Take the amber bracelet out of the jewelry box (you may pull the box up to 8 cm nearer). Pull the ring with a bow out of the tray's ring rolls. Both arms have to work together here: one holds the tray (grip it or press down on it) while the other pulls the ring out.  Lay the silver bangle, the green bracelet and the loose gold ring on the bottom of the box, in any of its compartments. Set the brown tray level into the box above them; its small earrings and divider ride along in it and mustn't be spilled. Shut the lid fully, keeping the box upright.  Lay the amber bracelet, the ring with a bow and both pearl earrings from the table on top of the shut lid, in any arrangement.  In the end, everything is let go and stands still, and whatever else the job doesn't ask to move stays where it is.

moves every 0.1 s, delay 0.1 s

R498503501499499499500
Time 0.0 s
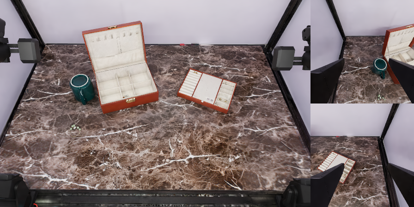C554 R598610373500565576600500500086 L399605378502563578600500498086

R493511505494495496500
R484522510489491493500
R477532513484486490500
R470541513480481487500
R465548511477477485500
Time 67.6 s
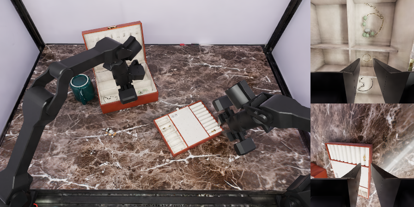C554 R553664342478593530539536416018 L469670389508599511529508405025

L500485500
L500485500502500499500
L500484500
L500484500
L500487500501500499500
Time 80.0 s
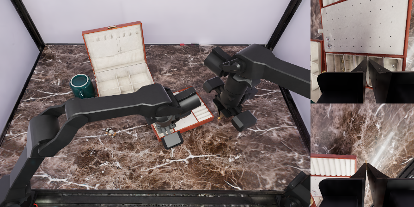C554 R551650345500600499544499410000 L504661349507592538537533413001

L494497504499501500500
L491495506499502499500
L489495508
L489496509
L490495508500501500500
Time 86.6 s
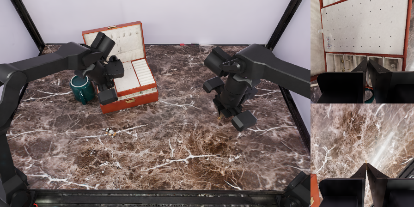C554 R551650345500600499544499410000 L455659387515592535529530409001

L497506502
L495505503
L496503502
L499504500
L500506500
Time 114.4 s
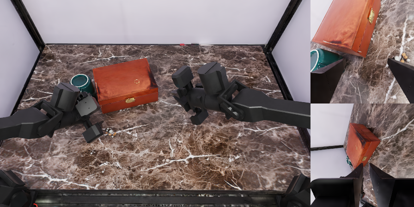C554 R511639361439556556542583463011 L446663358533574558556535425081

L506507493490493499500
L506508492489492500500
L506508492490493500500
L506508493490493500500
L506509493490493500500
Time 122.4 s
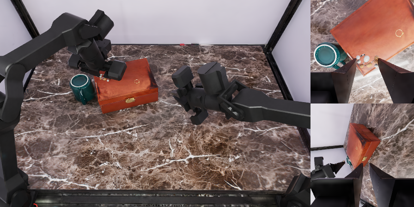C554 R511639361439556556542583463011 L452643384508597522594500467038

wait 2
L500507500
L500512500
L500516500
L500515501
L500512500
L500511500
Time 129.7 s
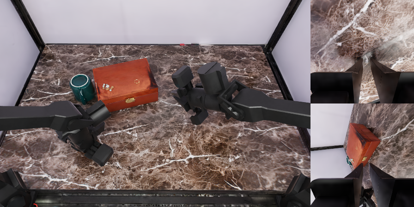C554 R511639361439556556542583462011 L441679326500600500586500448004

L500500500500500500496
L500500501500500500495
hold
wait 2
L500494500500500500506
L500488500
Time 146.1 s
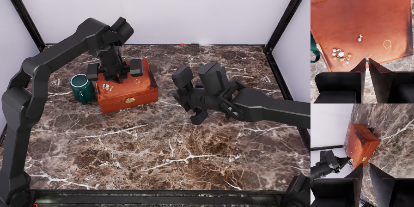C554 R511639361439556556542583462011 L466650383511598515599489503003

L500514500
L500509500
L500507500
L500508500
L500509500
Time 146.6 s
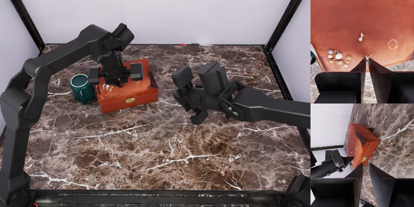C554 R511639361439556556542583462011 L466656383511598515599489503003

L500504500
hold
L500500500500499500523
L500500500500499500523
L500499500500500500514
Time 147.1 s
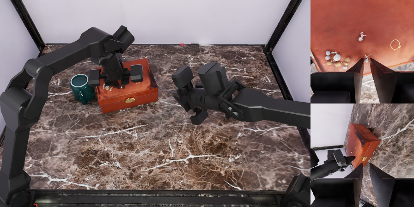C554 R511639361439556556542583462011 L466657383511598515599489503020

hold
hold
hold
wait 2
L500494500
L500488500
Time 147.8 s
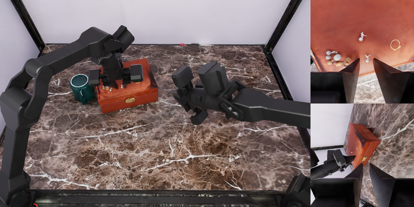C554 R511639361439556556542583462011 L466656383511598514599489504026

L500487500
L500487500
L500487499
L500487500
L500493500
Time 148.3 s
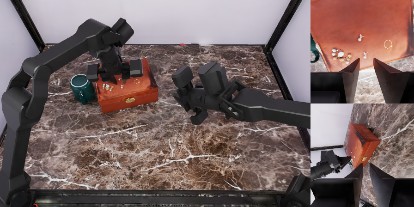C554 R511639361439556556542583462011 L466649383511598515599489504026

L500499500
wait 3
L499497499
L498491497502500498500
L495484492505500496500
L492478487507500495500
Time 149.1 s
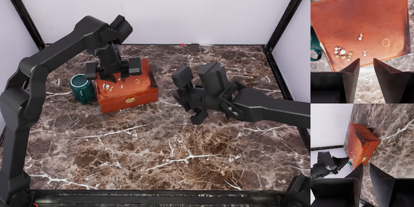C554 R511639361439556556542583462011 L465645382513598517599487503026

L489476484509500494500
L486476481510500494500
L485477478510500493500
L484482476509500493500
L484486477509500494500
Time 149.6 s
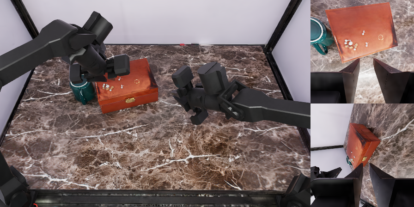C554 R511639361439556556542583462011 L458634372524591533597475500026

L486490480508500495500
L489494484506500496500
L493497490504500497500
L497499495
hold
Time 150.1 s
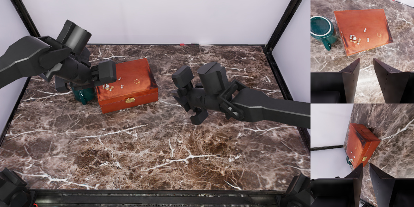C554 R511639361439556556542583462011 L453631365530586541595469497026

hold
hold
hold
hold
hold
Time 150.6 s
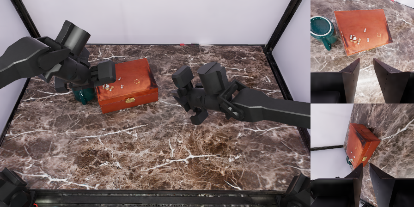C554 R511639361439556556542583462011 L453631365530586541595469498026

hold
hold
hold
hold
hold
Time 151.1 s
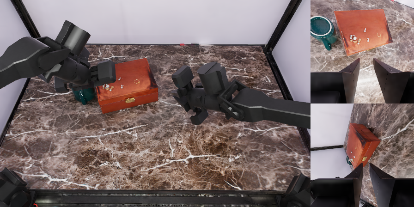C554 R511639361439556556542583462011 L453631365530586541595469498026

hold
hold
hold
hold
hold
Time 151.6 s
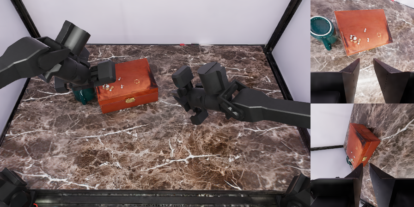C554 R511639361439556556542583462011 L453631365529586541595469498026

done
